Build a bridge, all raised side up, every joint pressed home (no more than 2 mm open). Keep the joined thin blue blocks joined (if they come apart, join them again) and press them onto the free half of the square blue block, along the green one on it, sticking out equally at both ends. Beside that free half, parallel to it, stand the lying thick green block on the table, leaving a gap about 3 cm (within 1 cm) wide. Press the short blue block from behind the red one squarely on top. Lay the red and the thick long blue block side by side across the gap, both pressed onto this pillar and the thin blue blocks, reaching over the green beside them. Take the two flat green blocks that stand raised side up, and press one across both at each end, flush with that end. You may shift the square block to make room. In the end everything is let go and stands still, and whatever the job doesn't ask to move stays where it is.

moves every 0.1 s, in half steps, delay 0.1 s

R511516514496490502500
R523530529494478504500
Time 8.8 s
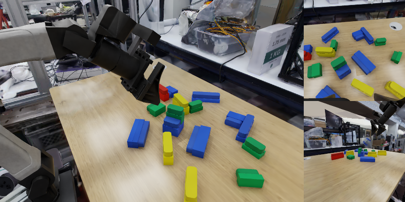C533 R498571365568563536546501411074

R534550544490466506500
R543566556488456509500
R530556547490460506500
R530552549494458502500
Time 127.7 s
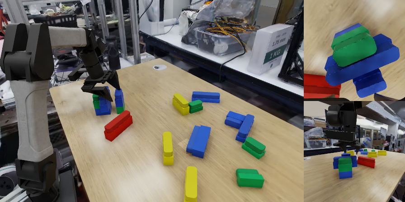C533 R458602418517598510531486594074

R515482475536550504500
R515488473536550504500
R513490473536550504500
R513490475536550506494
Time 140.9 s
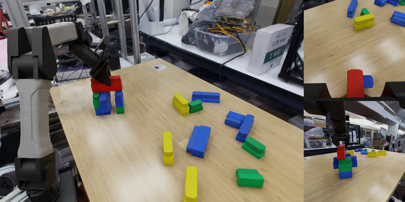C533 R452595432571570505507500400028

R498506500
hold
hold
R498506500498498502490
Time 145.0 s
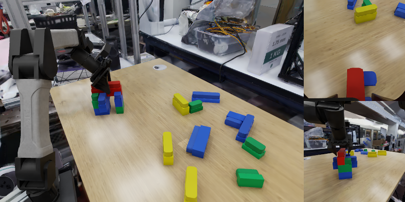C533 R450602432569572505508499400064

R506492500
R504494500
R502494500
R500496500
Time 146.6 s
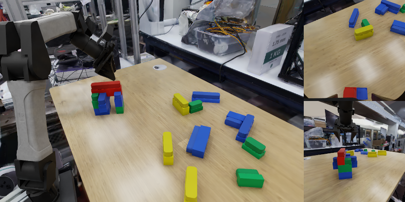C533 R461583428571570512510507401064

R537522488471478515500
R545534484467476518500
R551544476463472520500
R543540478467476520500
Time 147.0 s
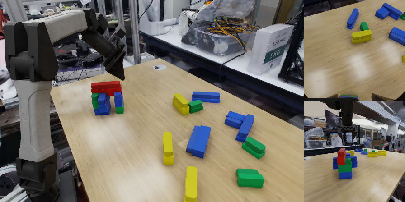C533 R470584424566575509520494402064

R553538473469474522500
R555536473469472522500
R547534478473472521500
R553536471471472521507
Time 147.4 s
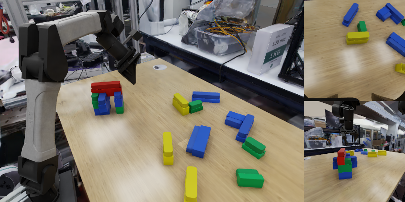C533 R480587420561579505528484405064

R554538467471468523507
R551536470473468523500
R556536463475468525500
R558536461477468525500
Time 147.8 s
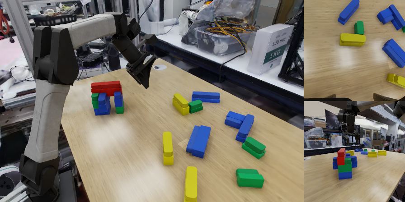C533 R492590413554584501540475412071

R556536461479466525500
R556538459479466525500
R556538457481464525500
R556538457483464525500
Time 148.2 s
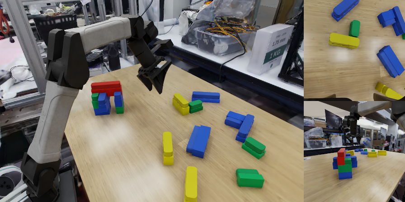C533 R503593406547588500553471420071

R558538453485464525500
R560538451487464523500
R558538451489464523500
R556538451491462522500
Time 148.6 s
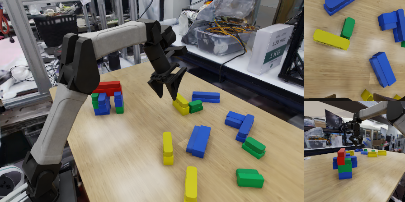C533 R512596398541591500564471429071

R556538451493462520500
R554538451493462520500
R554540449495462520500
R554542451497464518500
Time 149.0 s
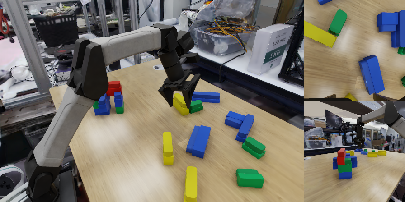C533 R523599389535593502575472440071

R548544454497466518500
R533538468499472516500
R525540483501476514500
R516544489501480512500
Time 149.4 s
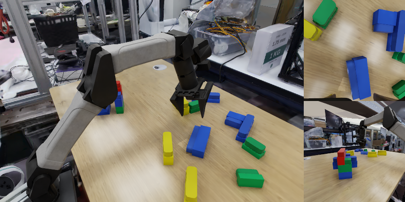C533 R531602380531595503583474450071

R516546491503482512500
R516548493502486510500
R516550491502490510500
R512552491501492512500
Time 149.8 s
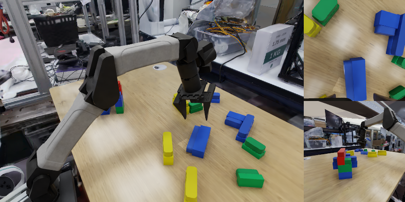C533 R534604377530595506587476457071

R510552496501492512500
R508550498502492510500
R510544498502494508500
R510538498504494508500
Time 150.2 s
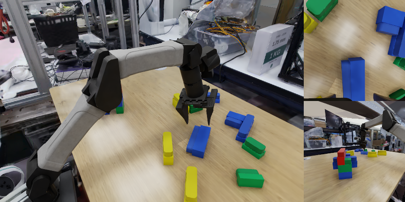C533 R535608376528596506589477460071

R508532500502496508500
R504532502502496508500
R502530504502498508500
R500526506504498508500
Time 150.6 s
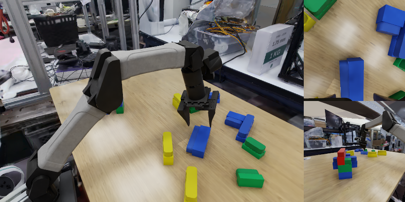C533 R536609375527596506589477461071

R500524506504498506500
R500524506504498506500
R502522504502500506500
R500518500
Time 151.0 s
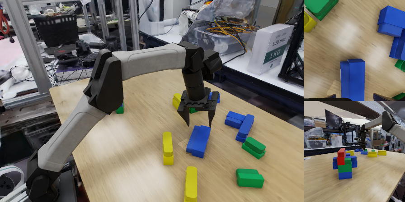C533 R536611376526596508590479462071

R500510500
R498498498
R498490500
R498490500
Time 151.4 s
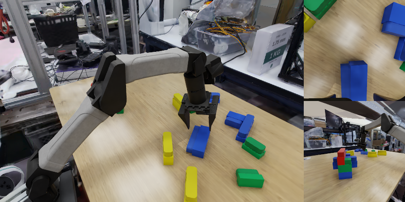C533 R537613376524597508590481461071

R498490500
R498492500
R498492500
R500494500
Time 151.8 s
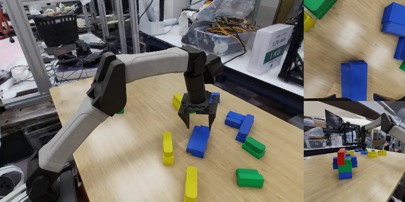C533 R537613376524597508590481461071

R500494500
R502494500
R500494500
R500494500
R500496500
R500496500
R500496500
R500496500
R500496500
R502502502
R504508502
R506514502
R506518502
R506524502
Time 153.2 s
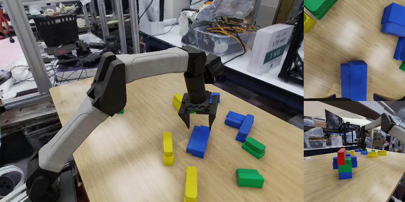C533 R537613376524597508590481461071

R506524502
R506526502
R506530502
R506532502
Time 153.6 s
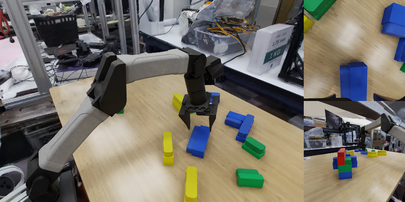C533 R537615376525597508590480461071

R506534502
R508534502
R506540502
R506544500
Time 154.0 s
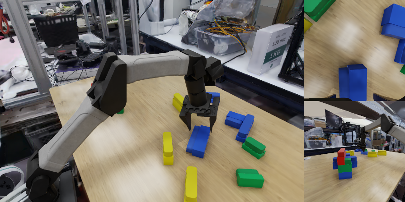C533 R538616377526596509590480461071

R504548500
R504548498
R502552498
R500550496496500506500
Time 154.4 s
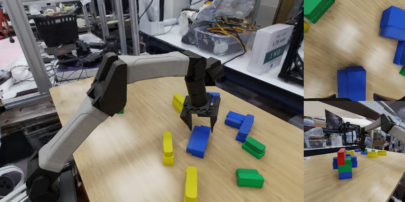C533 R539617377527596510590478461071

R498550496496500506500
R498548494496500508500
R498540496496500506500
R500536496498500506500
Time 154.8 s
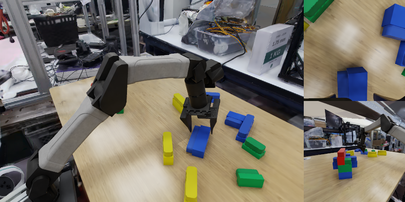C533 R539618377527596509590479461071

R500536496496500506500
R500536496496500506500
R498532494496500506500
R500518496
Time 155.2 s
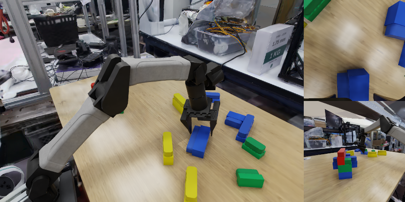C533 R539622377525596508590480461071

hold
R502494500
R502494502
R502494502
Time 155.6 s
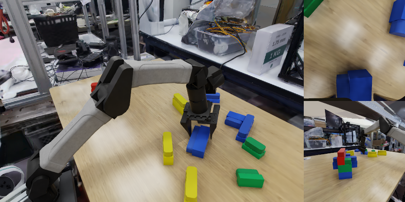C533 R539624377524597508590481461071

R500494502
R500494502
R500494502
R500494502
R500494502
R500494502
R500494502
R500494502
R500494502
R500494502
R500494502
R500494502
R500496502502500498460
R500496500502500498460
R500496500500500498460
R500496500500500500460
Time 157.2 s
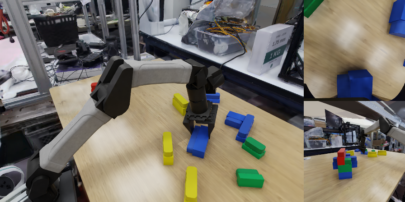C533 R539624377524597508590481461054

R500496500500500500460
R500496500500500500460
R500496500
R500496500
R500496500
R500496500
R500496500
R500496500
hold
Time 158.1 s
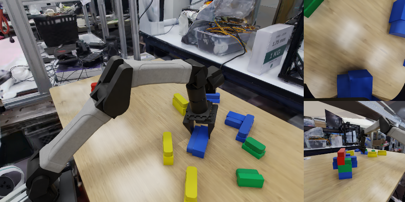C533 R539623377524597508590481461053

hold
hold
hold
hold
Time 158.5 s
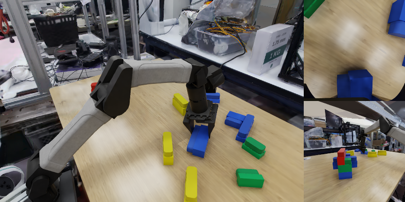C533 R539623377524597508590481461053

R493490518508508498490
R488478539518514495490
R479466559528524491490
R470458580538530490490
R464458594544532490490
R465462600550534492490
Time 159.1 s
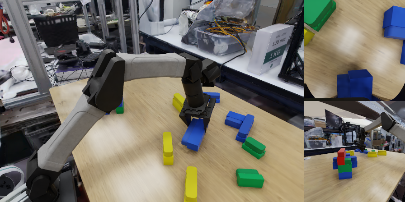C533 R535616384530594517584483449053

R477480573538526494490
R477482567538528498490
R475480569540528500490
R475486557532524502490
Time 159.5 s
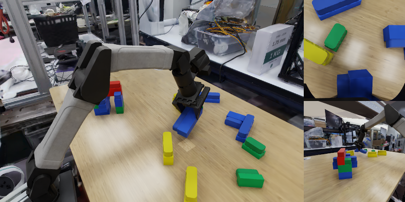C533 R531612393535590528577489438053

R465474566538522502490
R462468574542522502490
R467476558536518502490
R463470564538518504490
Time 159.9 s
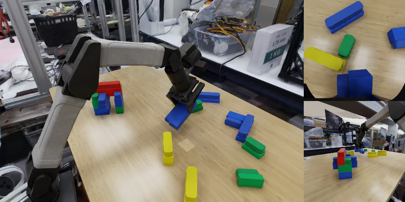C533 R526608400537585537571500429053

R459466568542520506490
R463476556536518506490
R455470560539516510490
R453464564543516510490
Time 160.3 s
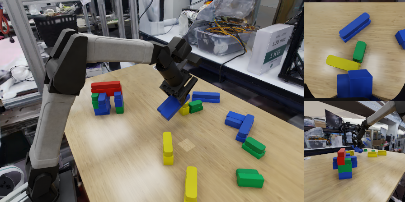C533 R520602408540579547564513425053

R458474552537514510490
R447468555541514514490
R441460559547514516490
R427454560551514520490
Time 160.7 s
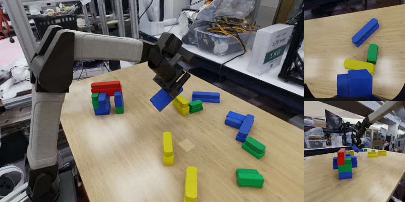C533 R513597414540572557558528424053

R419446562555512521490
R417440562557510523490
R415438558557510527490
R416442548553508529490
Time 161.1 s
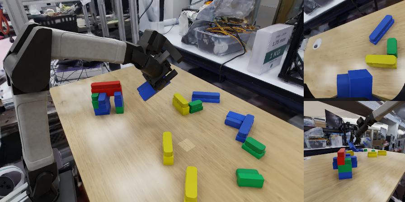C533 R499588422538559572549553431053

R418446542549506530490
R438460533539502524490
R435462527539500526490
R429464523539500528490
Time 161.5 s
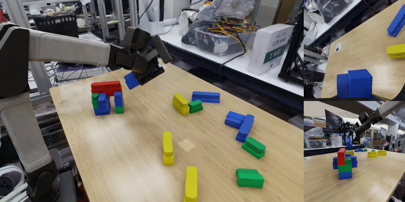C533 R488580426534547582541571443053

R435474517533498526490
R427466516533496528490
R425460514537494528490
R434470507531494527490
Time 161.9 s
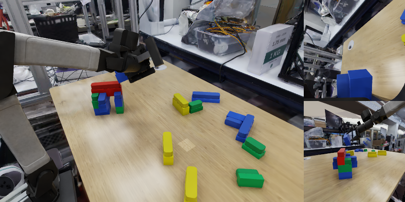C533 R478574427529537588532583454053

R426468504531492529490
R424466502533492530490
R430474499527492529490
R424476494530488531490
